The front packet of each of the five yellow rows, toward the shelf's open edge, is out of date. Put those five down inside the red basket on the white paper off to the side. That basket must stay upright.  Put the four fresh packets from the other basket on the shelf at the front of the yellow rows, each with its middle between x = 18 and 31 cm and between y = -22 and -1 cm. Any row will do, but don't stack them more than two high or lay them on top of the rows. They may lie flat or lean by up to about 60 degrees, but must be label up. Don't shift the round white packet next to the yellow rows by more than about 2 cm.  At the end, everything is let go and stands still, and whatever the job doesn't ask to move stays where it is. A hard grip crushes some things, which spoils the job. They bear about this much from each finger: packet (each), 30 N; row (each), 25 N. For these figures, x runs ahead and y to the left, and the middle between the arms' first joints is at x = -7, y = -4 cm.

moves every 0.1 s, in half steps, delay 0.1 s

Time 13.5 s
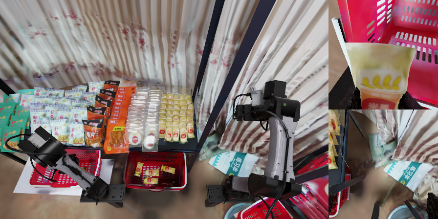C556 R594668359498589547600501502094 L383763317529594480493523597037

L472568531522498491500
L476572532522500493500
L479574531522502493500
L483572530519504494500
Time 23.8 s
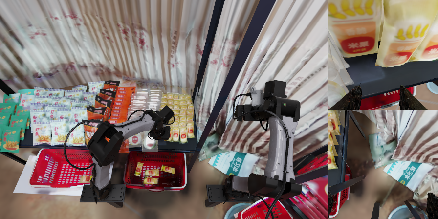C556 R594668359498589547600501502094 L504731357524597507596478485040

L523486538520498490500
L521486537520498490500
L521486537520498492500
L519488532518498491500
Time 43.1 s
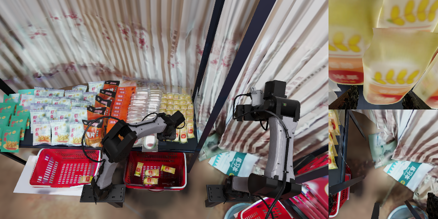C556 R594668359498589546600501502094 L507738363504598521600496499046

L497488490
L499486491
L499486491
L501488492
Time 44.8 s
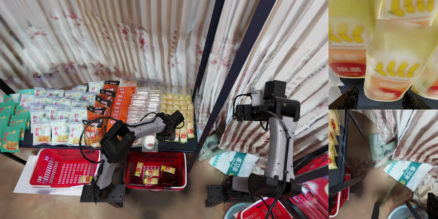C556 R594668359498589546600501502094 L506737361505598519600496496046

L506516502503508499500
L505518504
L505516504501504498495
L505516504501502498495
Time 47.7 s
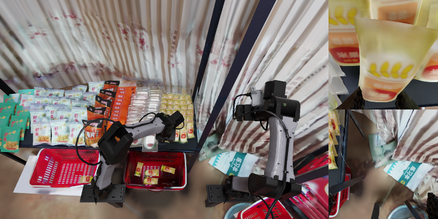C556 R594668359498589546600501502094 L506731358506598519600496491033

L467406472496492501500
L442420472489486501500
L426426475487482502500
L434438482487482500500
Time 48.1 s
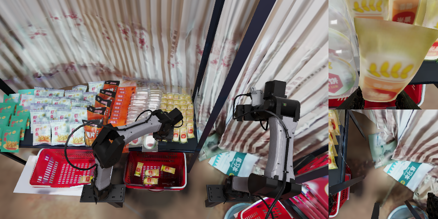C556 R594668359498589546600501502094 L500722356503598517600498495033

L428450477484482499500
L424464469481482500500
L414468466478480501500
L410468467477478500500
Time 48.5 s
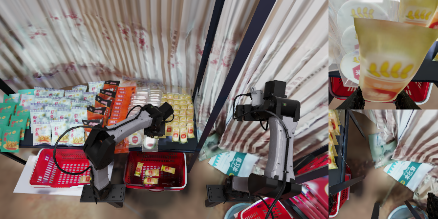C556 R594668359498589546600501502094 L487718357499599512600500506033

L411468465477476498500
L413472464477478498500
L414474460480476497500
L417476459480476497500
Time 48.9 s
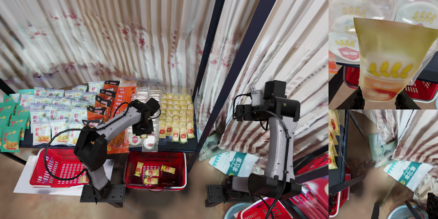C556 R594668359498589546600501502094 L472717356496600505598503520033

L417476459480478497500
L418476457480476495500
L418478455480474495500
L421478452480474495500
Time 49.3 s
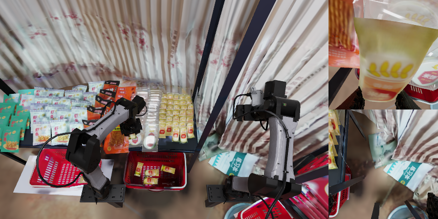C556 R594668359498589546600501502094 L457716354495600497593506535033

L423478452482474496500
L424480450482472496500
L427482449484472497500
L429482448485470495500
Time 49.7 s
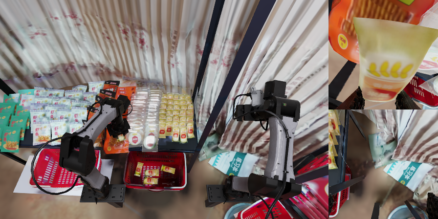C556 R594668359498589546600501502094 L442716351495599491586509551033

L429484448487470495500
L435484450487470495500
L435486450487470495500
L435488450489468496500
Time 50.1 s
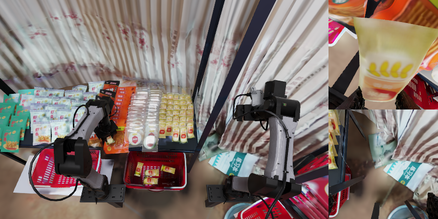C556 R594668359498589546600501502094 L428717347497599487575511566033

L442490453489472496500
L444492453491470497500
L442494454491470497500
L447494456492474499500
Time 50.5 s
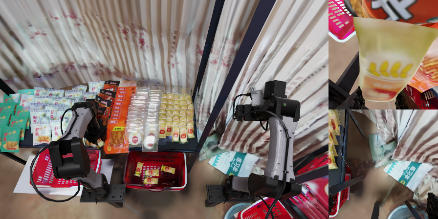C556 R594668359498589546600501502094 L416718342500598483561514578033

L442498459494472500500
L439502462494472500500
L442504465496474501500
L438510470497474501500
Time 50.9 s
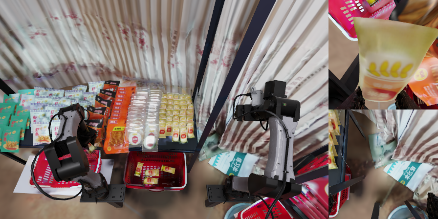C556 R594668359498589546600501502094 L405720336504598480545516588033

L437520474497474501500
L438522478498474499500
L437532480498476499500
L436538482501476498500
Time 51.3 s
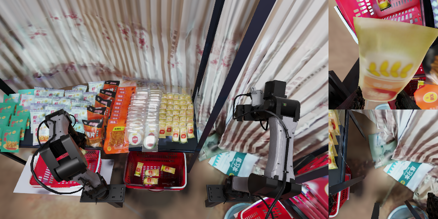C556 R594668359498589546600501502094 L395724331507598480530517594033

L436542484501478498500
L436548489503478497500
L438554496507482498500
L442558497510482497500
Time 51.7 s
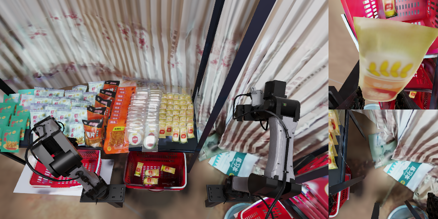C556 R594668359498589546600501502094 L384732327512598481516517597033

L444564502511484498500
L448568510514486496500
L452568515516488495500
L455572520518490496500
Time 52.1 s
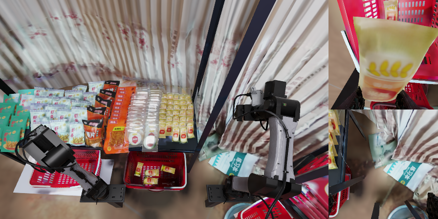C556 R594668359498589546600501502094 L375743325514598484507515599033

L458574524521490495500
L461576527523490495500
L463578527523492495500
L464578530524492498500
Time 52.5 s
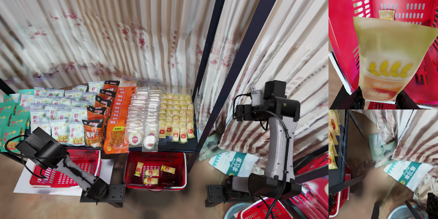C556 R594668359498589546600501502094 L369756324517598490501509600033

L464578532524492498500
L465578534526494498500
L465580534527494501500
L462578538528496503500
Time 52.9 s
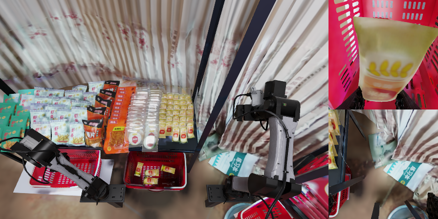C556 R594668359498589546600501502094 L366770325519598497497503600033

L458578541528496503500
L460580541528496503500
L458578543528496505500
L459578545529498508500
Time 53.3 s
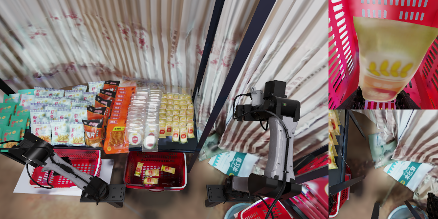C556 R594668359498589546600501502094 L363784325519598505495496600033

L459578545528498510500
L461578546528498510500
L467578546525498508500
L471572547523498508500
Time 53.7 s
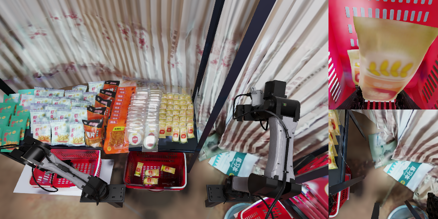C556 R594668359498589546600501502094 L360798327516598512494489599033

L475562547521500505500
L481546544518500504500
L484536541516500503500
L488530540514500503500
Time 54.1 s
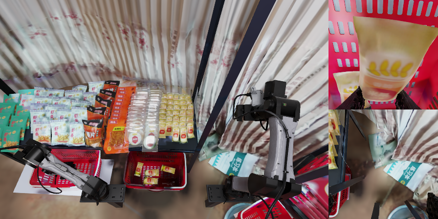C556 R594668359498589546600501502094 L359808329513598515494486599033

L493526538513500500500
L496524537513500498500
L498520537511500498500
L500518538511500498500
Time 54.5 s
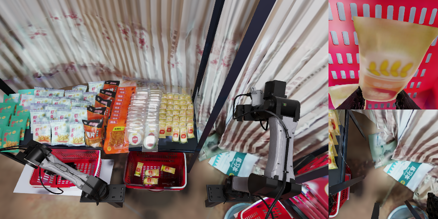C556 R594668359498589546600501502094 L358812330512598516494485599033

L500518536511500498500
L503518535511500498500
L502514532510498497500
L499508534510498497520
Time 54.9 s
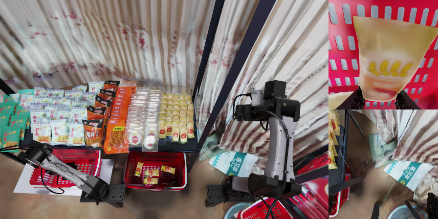C556 R594668359498589546600501502094 L359815330512598516495484599033

L497504533510498497520
L498502531510498497512
L501502528510498497500
L503502528510498497500
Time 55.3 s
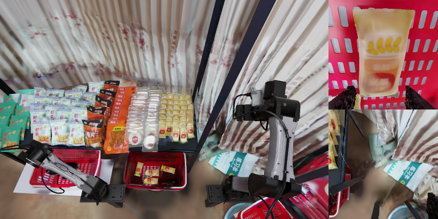C556 R594668359498589546600501502094 L358815332512598517495484599051

L502502524510498497500
L500500517507498498500
L499500508
hold
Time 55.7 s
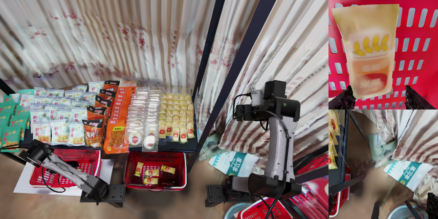C556 R594668359498589546600501502094 L359815334513597521493480598051

hold
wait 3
L496476492
L494450487
L494418481496502499500
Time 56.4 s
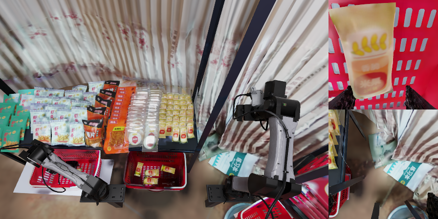C556 R594668359498589546600501502094 L359815334513597521493480598051

L490386480
L494362475491504497500
L512354466483508494500
L542358457475510487500
